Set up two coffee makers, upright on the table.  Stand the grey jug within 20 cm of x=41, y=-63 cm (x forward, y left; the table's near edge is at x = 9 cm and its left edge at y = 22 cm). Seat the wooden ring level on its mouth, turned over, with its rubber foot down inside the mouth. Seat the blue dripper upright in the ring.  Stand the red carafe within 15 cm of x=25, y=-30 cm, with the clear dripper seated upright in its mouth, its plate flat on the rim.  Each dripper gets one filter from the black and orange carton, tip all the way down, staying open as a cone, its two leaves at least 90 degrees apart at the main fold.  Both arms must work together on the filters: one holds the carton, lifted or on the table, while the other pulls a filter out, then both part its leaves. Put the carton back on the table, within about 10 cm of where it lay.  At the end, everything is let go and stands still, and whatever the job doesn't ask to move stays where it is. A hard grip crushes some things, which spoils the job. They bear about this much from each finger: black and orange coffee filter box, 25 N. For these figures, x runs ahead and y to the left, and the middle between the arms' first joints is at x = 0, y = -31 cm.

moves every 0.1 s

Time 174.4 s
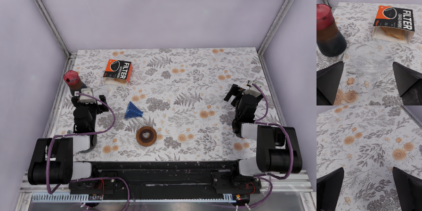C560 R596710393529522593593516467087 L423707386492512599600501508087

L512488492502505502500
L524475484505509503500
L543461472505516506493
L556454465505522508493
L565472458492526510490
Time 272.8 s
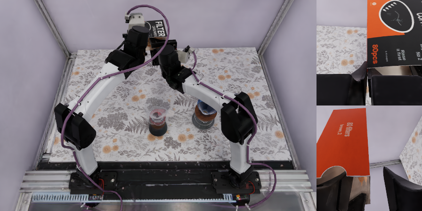C560 R493659425485516598499599483054 L476654417488534593599506510002

R495524505498500497500
R495525505497500497500
R496525505497500497500
R498519503497500498500
R500507501
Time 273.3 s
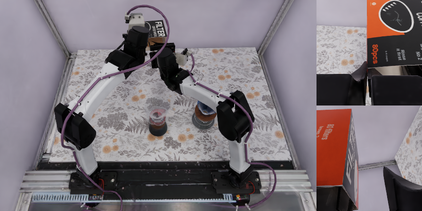C560 R492666426485519597501598481054 L476655417488535593599506510002

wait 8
R501499494
R501498489
R502498484
R505497480
R505494477 L500496501
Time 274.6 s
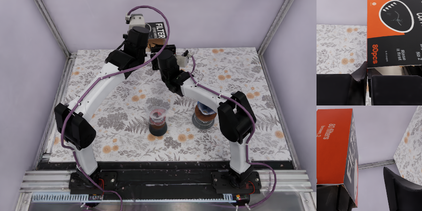C560 R493667424485519597501598481055 L476656417489536593599507509002

R504492476 L499495501
R502491476 L499495502
R502492476 L499495502
R501493481 L499495501
R501493487 L499496501
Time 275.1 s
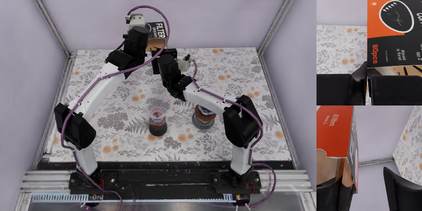C560 R494666418485519597501598481055 L476655417489536593599507509002

R501491492 L499496501
R501489494 L499497501
R501481494 L499497500
R501473495 L499498500
R501474495 L499498500
R501476495
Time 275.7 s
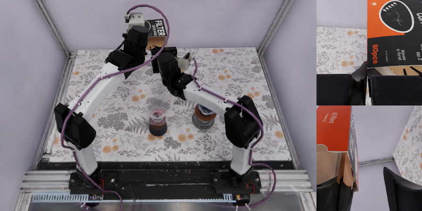C560 R494664418486520597502598480055 L476654418488533594599506511002

R501481494 L500503498
R501482494 L500504497
R501482494 L500504497
R501482494 L500504497
R501482495 L500504498
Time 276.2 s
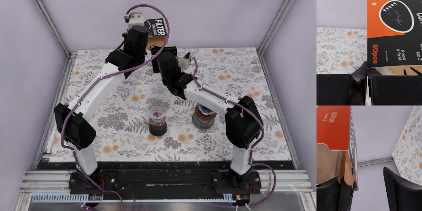C560 R494663417486522597503598479055 L476653417488533594599505511002

R501483496502501502500 L500504498
R501486498503501502500 L500505498497501501500
R501491500502501502500 L500506499497501502500
R500496501 L501505499497501501500
R500498502 L502503500
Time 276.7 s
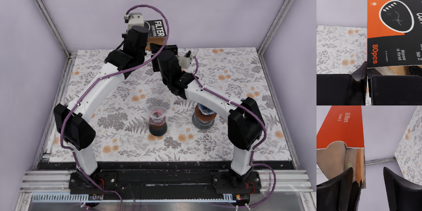C560 R494659416486520597502598480055 L475654417488534593599506511002

R499499502 L502502501
L502500502
L502499502
L502499503
L501500502
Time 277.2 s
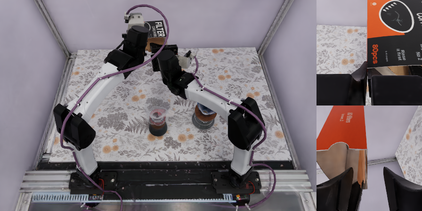C560 R494659416486520597502598480055 L476654416489535593599506510002

L501501502
L501503502
R499502501 L501503502
R499503501 L501503502
R500503501 L501503502
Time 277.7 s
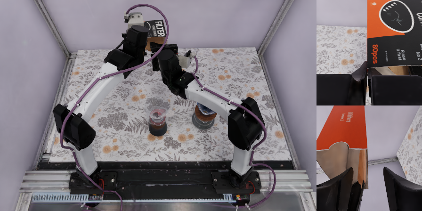C560 R494658416486519597501598481055 L476654416489535593599506510002

R504502486 L501503502
R509500472 L500502502
R514499456
R519493446500500499500
R521487457503498489500
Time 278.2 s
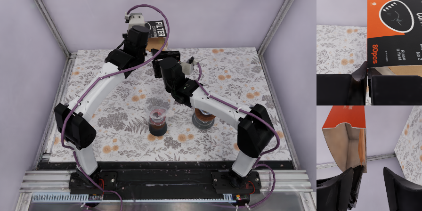C560 R496656405484518597501598482055 L476654417489535593599506510002

R522489473504496478500
R520499489503494467500
R518512497502493458500
R516516499501491455500
R516508499502490455500
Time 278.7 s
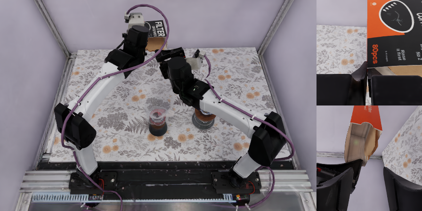C560 R502652401484517597533594489055 L476654417488535593599506510002

R515499497504488456500
R515495496504488456500
R515495495504487456500
R516496496504488456500
R513501495502490466500
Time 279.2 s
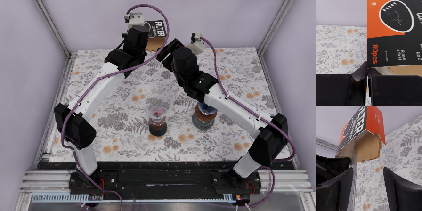C560 R506648401480518596571571501055 L476654417488535593599506510002

R510506495500493476500
R507508495499495485500
R505506495499497491500
R505503496499497494500
R505503496499498495500
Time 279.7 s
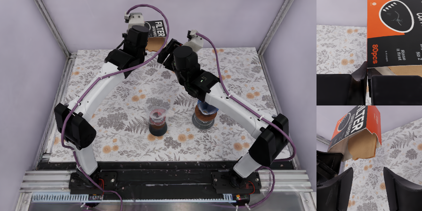C560 R507650401479520596580560505055 L476654417488535593599506510002

R504502497499498496500
R503502497
R501502498
R500503500
R500504500
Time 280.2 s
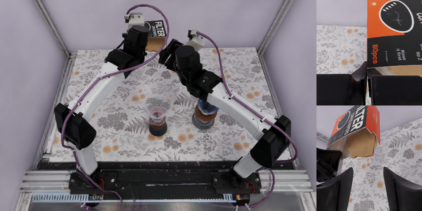C560 R508649400478521595581558506055 L476654417488535593599506510002

R500503501
R500503501
R500503501
R500503501
R500503501
R500503501
R499503500
R495505498497504512500
R492507496496507524500
R489509494494510536500
R488504493495513543500
R485494492496514548500
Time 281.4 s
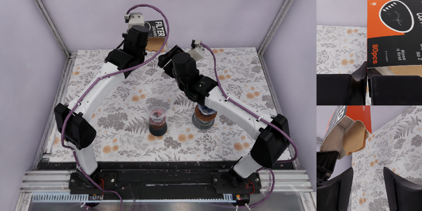C560 R506657399480525595565576493055 L476654417488535593599506510002

R486488492497516551500
R488486493497516552500
R489489493497517552500
R486488507498514543500
R483487521499512534500
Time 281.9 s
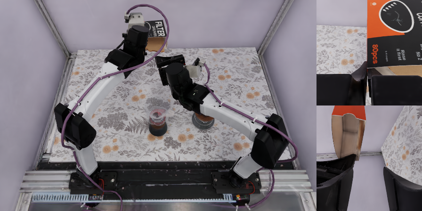C560 R501657396483523596521596481055 L476654417488535593599506510002

R486489522501508522500
R489493518501506513500
R495493508501504508500
R498488505502503506500
R499488506503503505500
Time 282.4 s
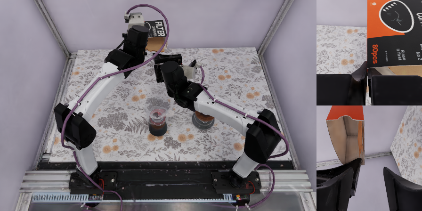C560 R497657400485522596504598478055 L476654417488535593599506510002

R499489505503503504500
R498492505502502503500
R498496504
R499501503
R499503501
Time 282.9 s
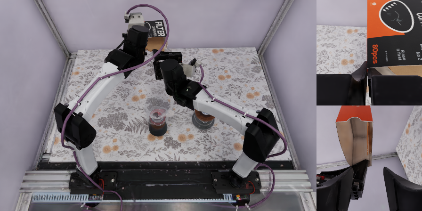C560 R497654402487519597500598481055 L476654417488535593599506510002

R500503500
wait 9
R495503510
R491505521
R487505529501499499500
R487504532
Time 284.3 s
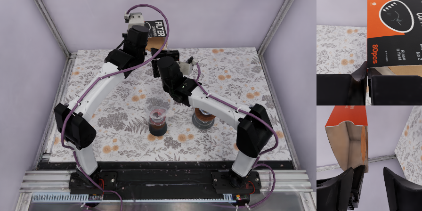C560 R495657408488521597501598479055 L476654417488535593599506510002

R490500528502497500500
R491495524502497501500
R493493520502497501500
R493494517502497501500
R494495511502497500500
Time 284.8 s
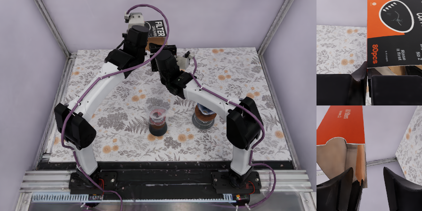C560 R493659416487521597500598479055 L476654417488535593599506510002

R495497510502497500500
R495497509
R495495510
R496495511
R496495510
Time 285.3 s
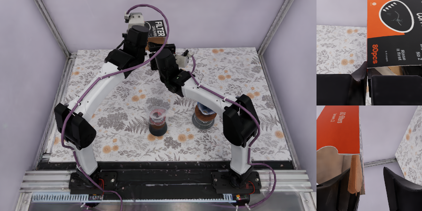C560 R492661420486521597501598479055 L476654417488535593599506510002

R497495510
R497495509
R496493506
R497493504
R497492502
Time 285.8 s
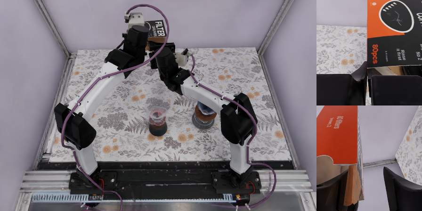C560 R492662422486521597501598479055 L476654417488535593599506510002

R497492501
R497492501
R497492502
R498493501
R499496501
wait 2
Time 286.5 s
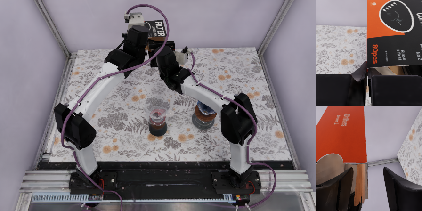C560 R491660422485519597501598481055 L476654417488535593599506510002

hold
R500504500
R500507500
R500508499
R500512499
R500516498
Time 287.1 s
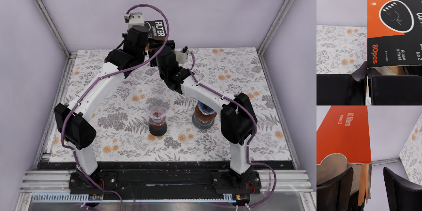C560 R491658423484517597499599483055 L476654417488535593599506510002

R501519498
R501522498497501498500
R501520498497501497500
R501517498498501498500
R501516498498501498500
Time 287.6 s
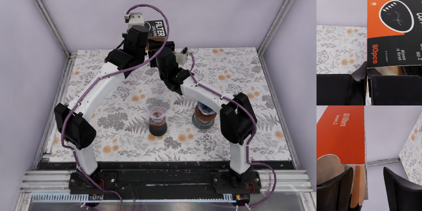C560 R491660423484517597499599483055 L476654417488535593599506510002

R501516498498501498500
R502516498497501498500
R502516498497501497500
R502515498497501498500
R502509499
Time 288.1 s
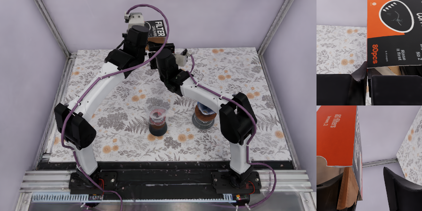C560 R491663423485518597501598481055 L476654417488535593599506510002

R502505500
R502501500
hold
R503500495
R505500491
